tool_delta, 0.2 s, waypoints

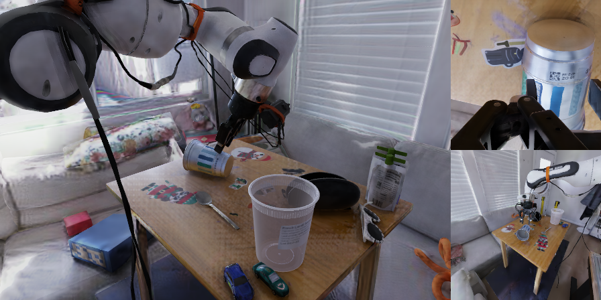R -14 302 764, -42 89 20, -43 0 -90, 50. Camera 392, -1 38 92, 100 3 0

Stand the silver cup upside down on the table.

R496502506500501500524
